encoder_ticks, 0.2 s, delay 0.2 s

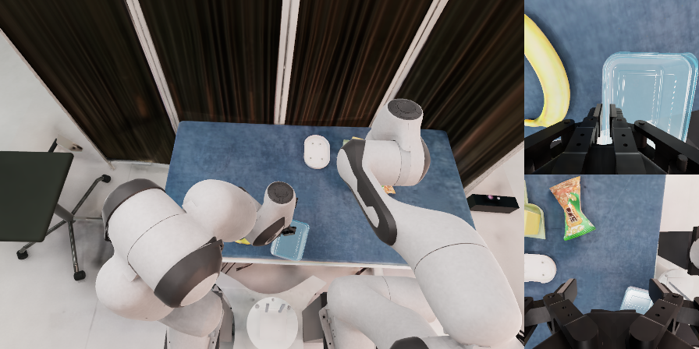R joints -1 -40 0 -153 -1 113 45, 336 -258 318, 1 -1 -100, -100 1 -1, 85. L joints -22 -2 -25 -163 -4 161 -72, 252 -16 81, 0 -1 -100, -28 -96 1, 9. Camera -108 41 1160, 48 0 -88, 1 -100 1
2036,1588,2052,308,2040,3336,2561,85,1793,2022,1765,196,2002,3881,1224,9

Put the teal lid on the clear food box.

2036,1588,2052,308,2040,3336,2561,85,1797,2036,1767,195,2009,3892,1221,0
